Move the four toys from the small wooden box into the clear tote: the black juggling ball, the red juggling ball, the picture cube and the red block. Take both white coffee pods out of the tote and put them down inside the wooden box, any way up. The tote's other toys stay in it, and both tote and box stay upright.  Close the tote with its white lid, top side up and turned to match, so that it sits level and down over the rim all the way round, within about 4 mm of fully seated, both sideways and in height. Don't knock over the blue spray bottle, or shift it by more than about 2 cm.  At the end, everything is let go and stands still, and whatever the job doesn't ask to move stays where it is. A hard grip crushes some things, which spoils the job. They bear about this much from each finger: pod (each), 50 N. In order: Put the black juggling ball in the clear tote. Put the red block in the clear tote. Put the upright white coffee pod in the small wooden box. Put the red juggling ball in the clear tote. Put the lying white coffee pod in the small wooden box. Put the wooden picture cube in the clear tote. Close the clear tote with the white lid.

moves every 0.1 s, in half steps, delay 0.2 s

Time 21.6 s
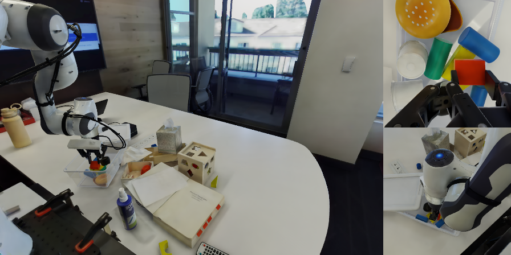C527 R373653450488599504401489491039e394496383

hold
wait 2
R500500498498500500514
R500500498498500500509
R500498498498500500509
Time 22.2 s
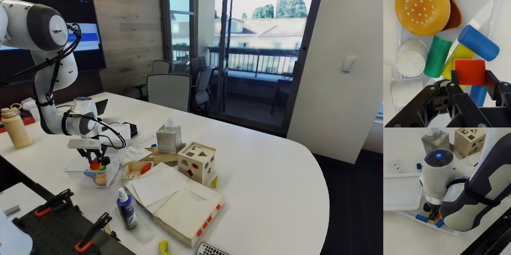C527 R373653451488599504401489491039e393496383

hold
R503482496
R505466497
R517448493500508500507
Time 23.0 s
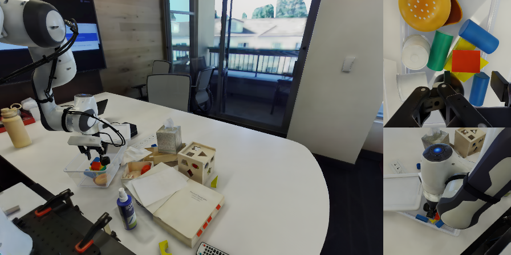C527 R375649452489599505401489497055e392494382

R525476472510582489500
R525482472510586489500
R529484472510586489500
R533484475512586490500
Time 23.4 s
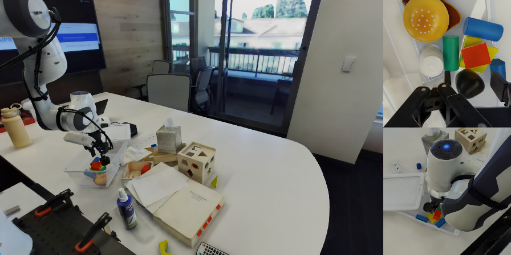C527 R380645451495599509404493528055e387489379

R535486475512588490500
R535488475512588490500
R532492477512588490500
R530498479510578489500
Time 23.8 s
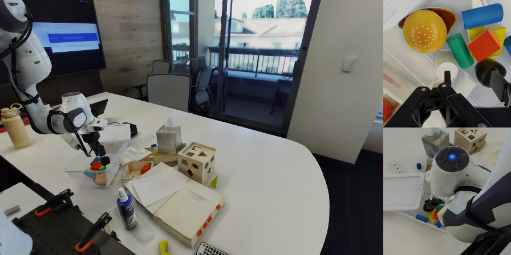C527 R384644449506599513425495566055e373489378

R530506479508568489500
R532514479503546492500
R536520480501526496500
R531520483498514498500
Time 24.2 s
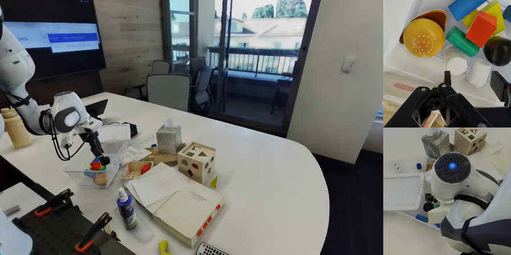C527 R387642448517597515460493592055e360490374

R529516487498508500500
R520512489
R514512490
R512512490
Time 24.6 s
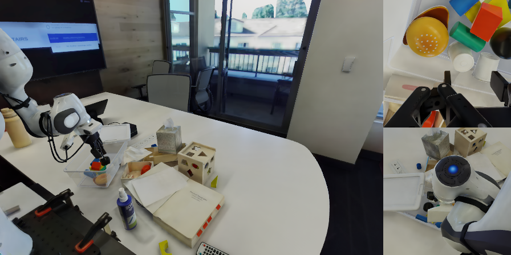C527 R390643447520597514467493594055e357491374

R512512490
R512510490
R505508493
R501506496
R496502497
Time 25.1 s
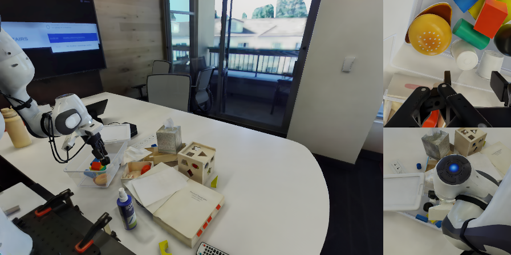C527 R391644446520597513468494595055e358491375

hold
hold
hold
hold
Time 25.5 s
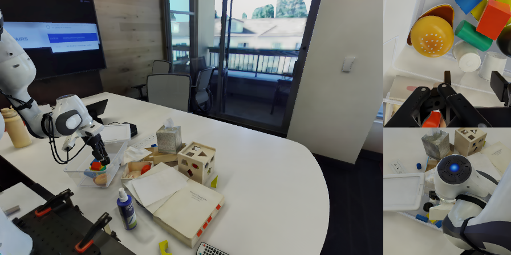C527 R391645445519597512469494595055e358492375

hold
hold
hold
hold
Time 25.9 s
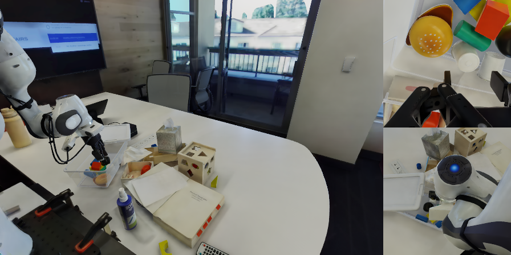C527 R391645446519597513469494595055e358492375

R500510500501488496500
R500522502503480496500
R499534504503476494500
R503546505503478496500
R511550508501484496500
R512552510500490498500
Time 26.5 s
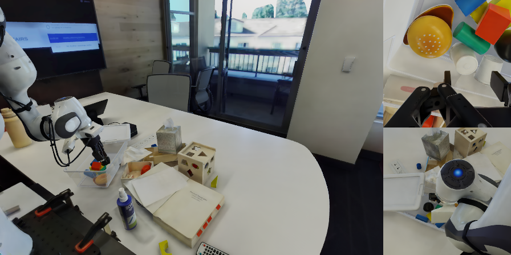C527 R390646446520597516462492592055e359493376

R510540516500492498500
R507536519500494498500
R507534519
R505532519
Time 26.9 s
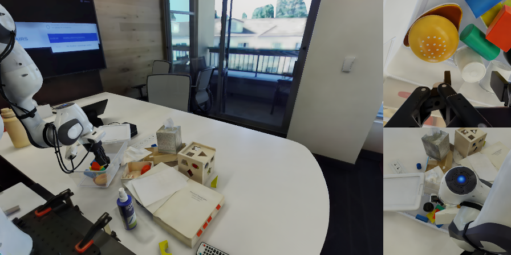C527 R392652445520596517459492591055e361497380

R505528517
R506528515
R506528515
R506528515
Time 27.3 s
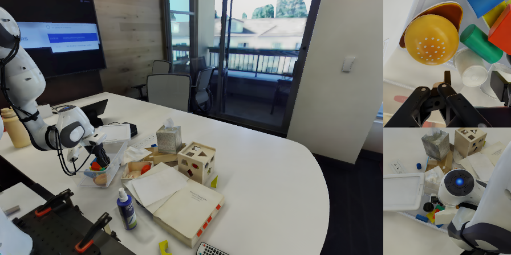C527 R392655446520596517458492591055e361500381

R506526515
R506524515
R504518515
R502514512
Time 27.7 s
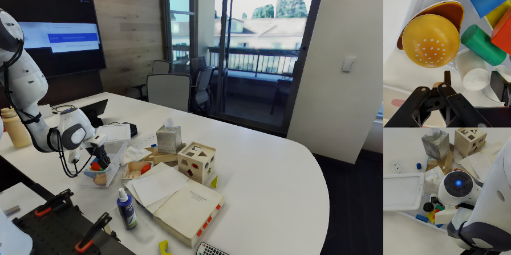C527 R393658447520596517458492591055e361502383

R502512512
R500510510
R502510511
R503508509
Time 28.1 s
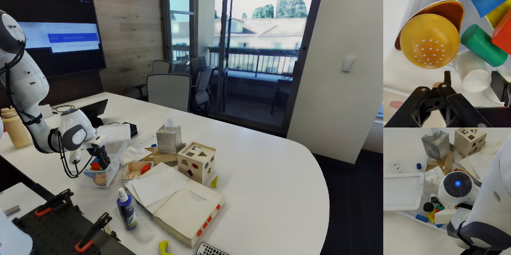C527 R393659447520596518458492590055e362504383

R503506507
R501504504
hold
hold
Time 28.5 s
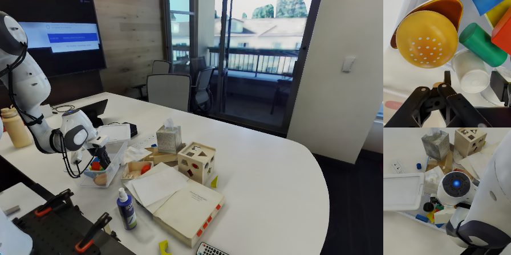C527 R393660448520596518457493590055e362505384

hold
hold
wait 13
R498498498500500500460
R498498498500500500460
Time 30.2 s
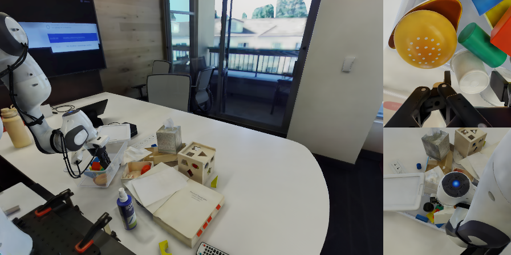C527 R393660449520596518456492590055e362505384

R498498498500500500460
R498498498500500500460
R498498498498500500460
R498498498498500500460
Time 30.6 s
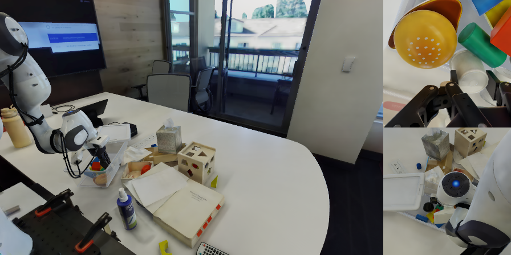C527 R393660449520596518456492590040e362505384

R497482495498500500460
R493468493
R488438486
R483414481
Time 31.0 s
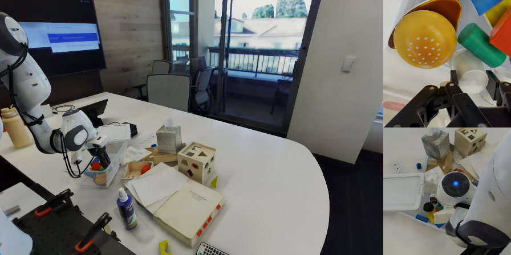C527 R393660449520596518456492590040e362504384

R478386474
R471366467
R472350459
R476342451
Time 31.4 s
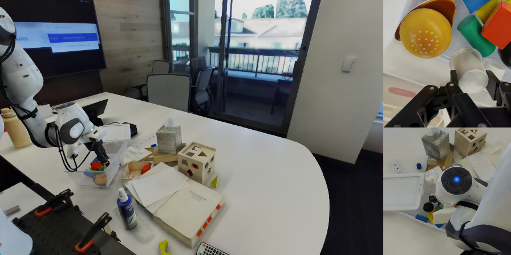C527 R392652448521596518455493589040e360498380

R498366449495488503490
R519396446491470503490
R553434450488446502490
R581460455484430501490
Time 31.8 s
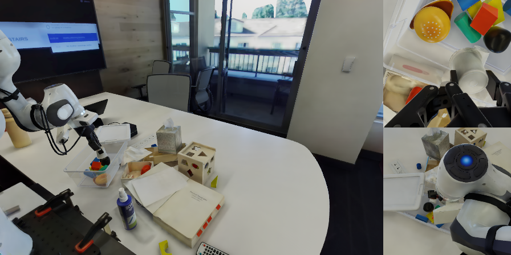C527 R389630445521596518451494587040e357481366

R597476464484422501490
R602482470486416502490
R601482476488414502490
R597484478489414502490
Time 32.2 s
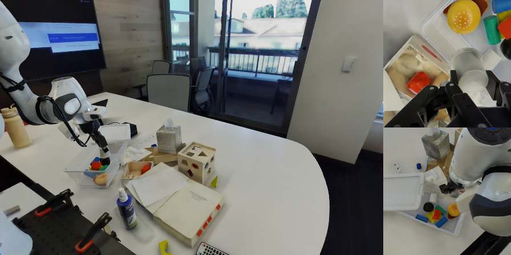C527 R399625437515598515425502566040e371473362

R595486479488414500490
R593488477488412500490
R586496480486412500490
R582504485486412500490
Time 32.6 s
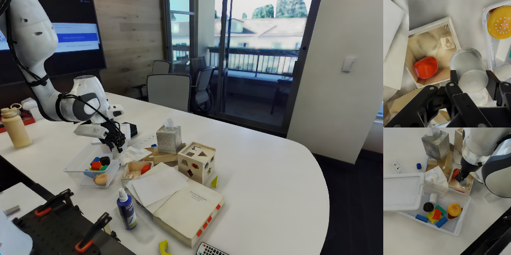C527 R415624433509599513404505528040e389470361

R572530494488430500490
R564556503492448501490
R543578511494470501490
R523596518496484501490
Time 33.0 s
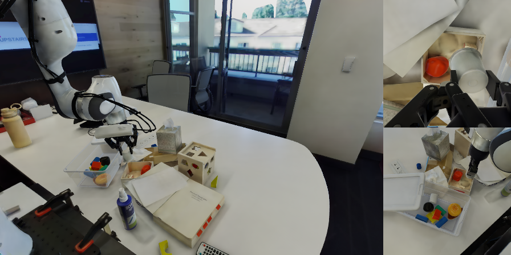C527 R428625428505599509401506487040e401471359

R512588526500492500490
R507572530
R507550530
R510530526
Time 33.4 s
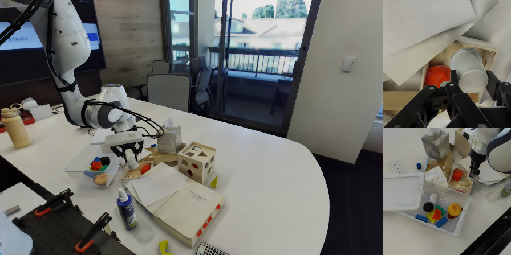C527 R431634426504600506403505478040e406476364

R510518526
R508512524
R509510522
R507512519
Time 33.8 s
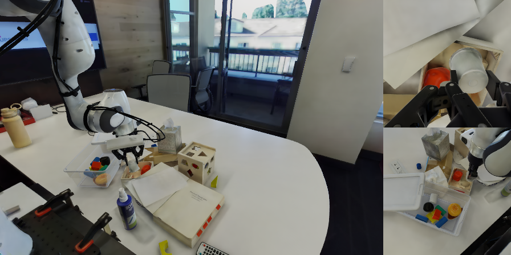C527 R431638427504600506403505477040e407479367

R508512515
R504512511
R503508507
R502504502
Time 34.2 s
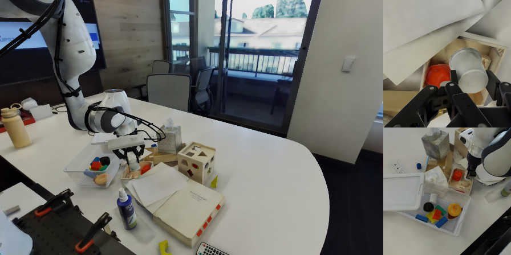C527 R431638429504600507403506477040e407480368

hold
R500496498
R500496498
R500496498
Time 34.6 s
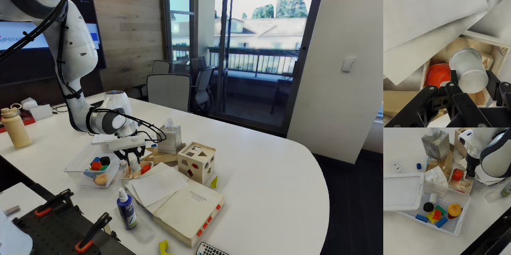C527 R432640430504600508403506477040e408481369

R500496498
R498496498
R498496498
R498496498
R498496498
R500496498
R500496498
R500496498
R500496498
R500496498
R498496498
R499496496
R499498496
R499498496
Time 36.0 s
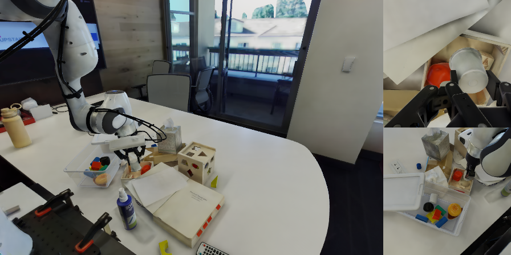C527 R432639430504600508403506477040e408481369

R499500496
hold
hold
hold
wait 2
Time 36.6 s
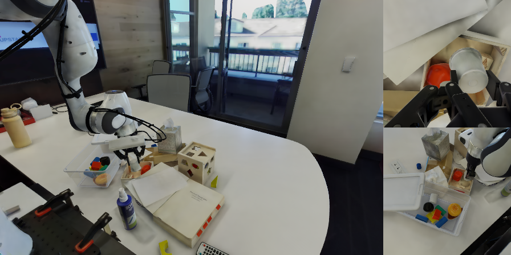C527 R432639430504600508403506477040e408481369

R502514500
R506528503
R505550505
R507568507
R508566512
R512570516
R513568520
R513564520
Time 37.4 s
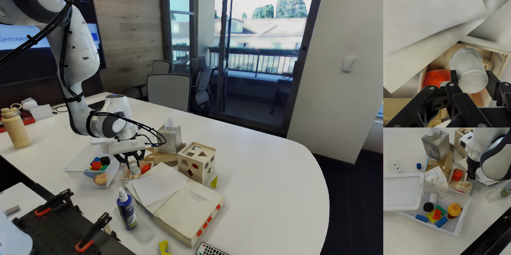C527 R431643428504600506403505477040e409483370

R511554520
R511552518
R511548518
R511546518
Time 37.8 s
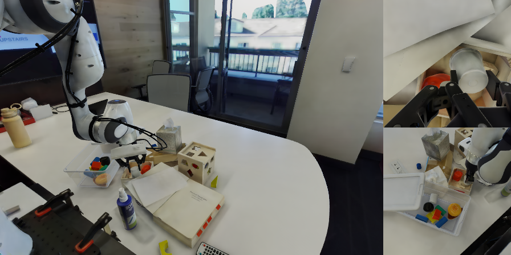C527 R432649429503600506403505477040e410488374

R511544518
R512540516
R512540516
R510538516
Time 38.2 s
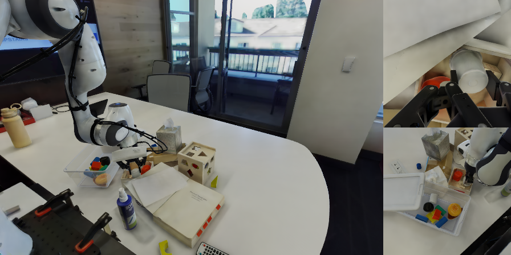C527 R432653429503600506403505477040e411491376

R510534514
R510530514
R510526514
R510524514
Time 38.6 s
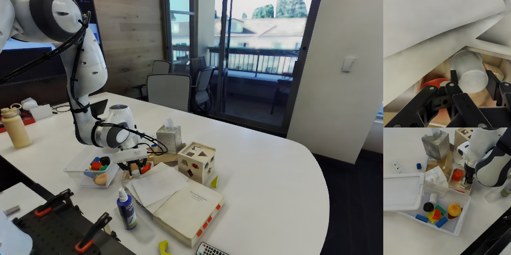C527 R432655430503600506403505477040e411493377

R510524514
R510524512
R509522510
R507518507
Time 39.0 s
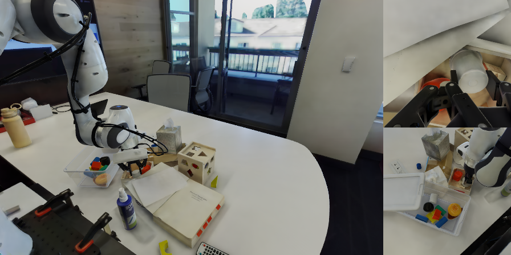C527 R432655430503600507403505477040e412494377

R503510505
hold
R500496502
R498492500
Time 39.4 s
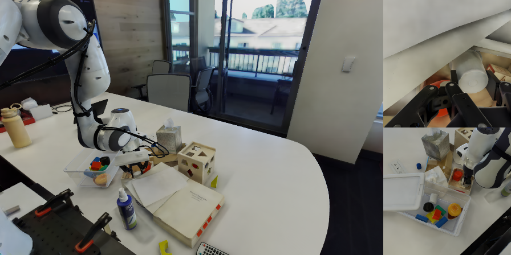C527 R433659431504600508403506477040e412497379

R498494498
R498494498
R498494498
R498494498
R499494496
R499494496
R499494496
R499494496
R499494496
R497496495
R497496495
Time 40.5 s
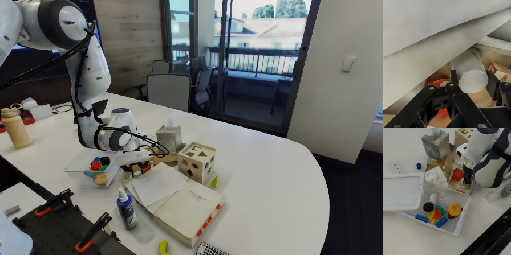C527 R433658432504600508403506477040e412497379

R497498495
hold
hold
hold
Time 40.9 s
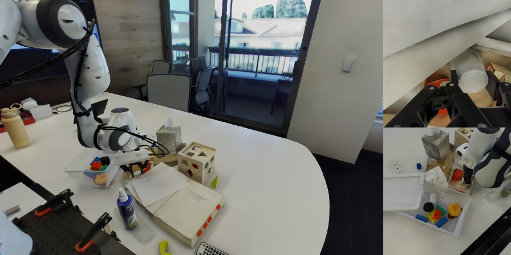C527 R433658431504600508403506477040e412496378

hold
R500500502500502500514
R502500500500502500511
R502500500500502500511
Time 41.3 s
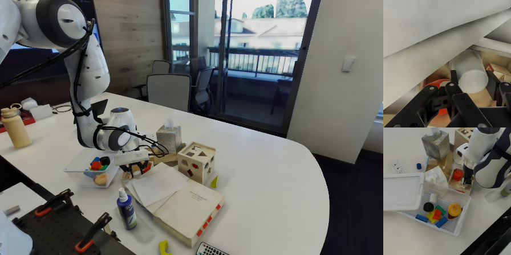C527 R433658431504600508403506477040e412496378

R502500500500502500505
R500486500
R498472500
R496444497
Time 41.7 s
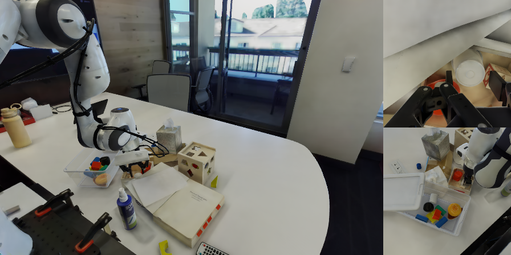C527 R433658431504600508403506477051e412496378

R497422495
R500432502497524504516
R503450509495546503516
R504472515495566505514
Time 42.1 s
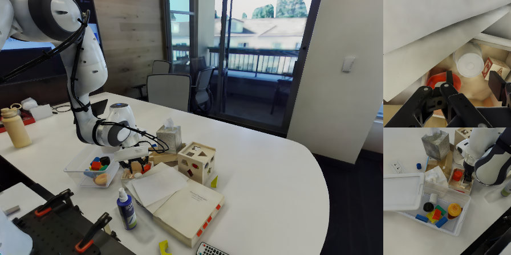C527 R434651432505600508403506478052e411492376

R503492519495578505505
R504502527495584505500
R509508534495586505500
R510512536495586505500
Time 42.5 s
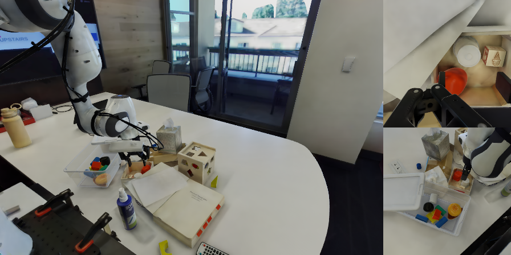C527 R435645433505600505400504508067e407487374

R512516536495586505500
R512524535495576505500
R513530533495568505500
R513538529497546504500
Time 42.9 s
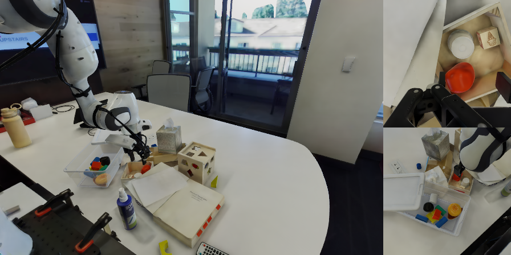C527 R435643436503600501410503543067e402487375

R512544524498528502500
R509540520498516502500
R508536515498510502500
R506530513500508502500
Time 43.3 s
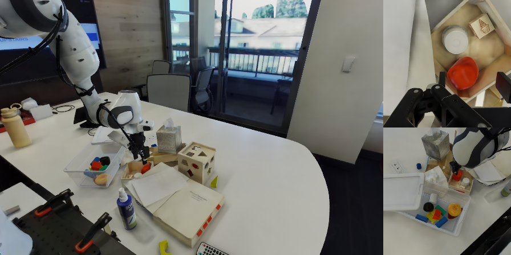C527 R436645439502600499424502565067e401489378

R504526511
R502524511
R503522509
R503522509
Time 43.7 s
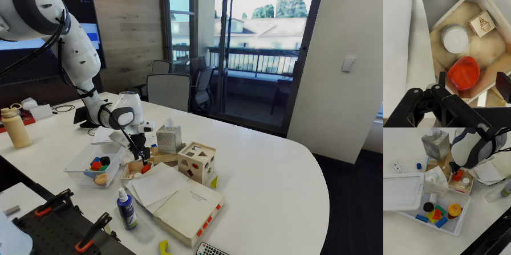C527 R437646440502600499425502566067e401491379

R501516506
R501510504
hold
hold
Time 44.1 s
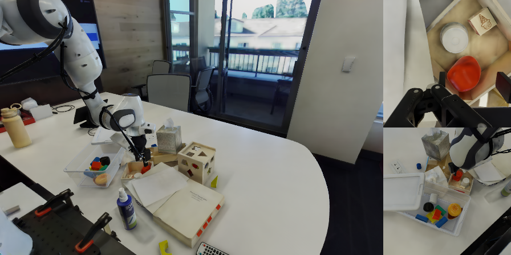C527 R437649441501600499426502567067e401493380

R498494500
R498494498
R498496498
R498496498
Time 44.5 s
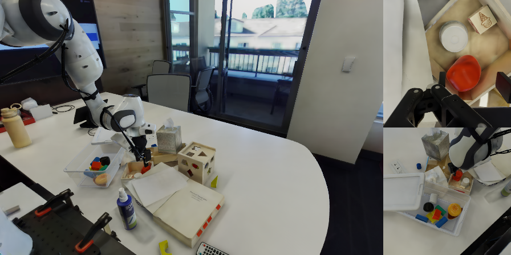C527 R437649441501600499426502568067e401494381

R498496498
R498496498
R498496498
R498496498
R498496498
R498494498
R498494498
R498496498
R498496498
R499498496
R499500496
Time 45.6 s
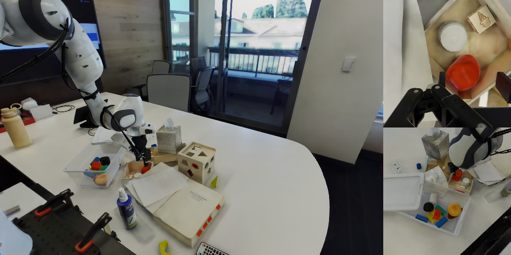C527 R437649441501600499427501568067e402494380

R499500496
hold
hold
hold
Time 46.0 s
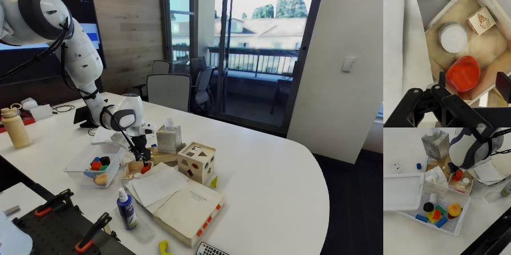C527 R437649441501600499427501568067e402494380

hold
R500512500
R500524498
R501538496
R504548499
R508558501
R509562506
